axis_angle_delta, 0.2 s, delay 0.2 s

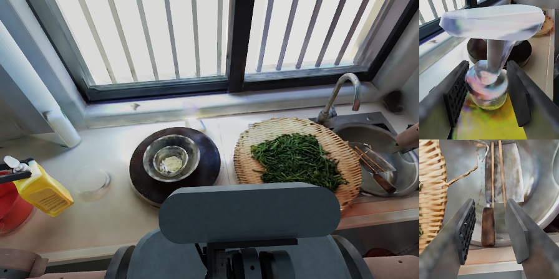R 445 -670 153, 28 0 -96, -2 -100 -1, 29. L 346 563 285, 45 -79 -41, -87 -50 0, 35. Camera -38 33 869, 62 -2 -78, -4 -100 -2

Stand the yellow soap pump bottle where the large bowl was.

right position: 0.0 0.0 0.0; rotation: 0.15 0.10 0.98 0.1; gripper: 3.0
left position: -0.1 0.0 -4.2; rotation: -0.86 0.16 -0.49 0.7; gripper: 0.0
